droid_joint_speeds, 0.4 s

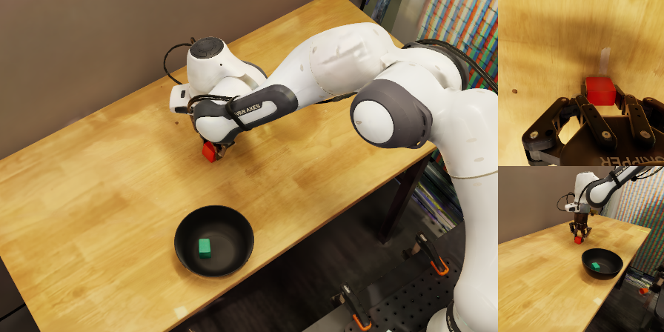R joints 2 48 16 -89 -17 135 -75, 672 194 20, 0 0 -100, -98 -19 0, 40. Camera -84 556 1181, 48 -29 -83, -52 -86 0

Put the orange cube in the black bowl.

[-0.01, -0.44, 0.05, -0.20, 0.15, -0.24, 0.24, 0.99]
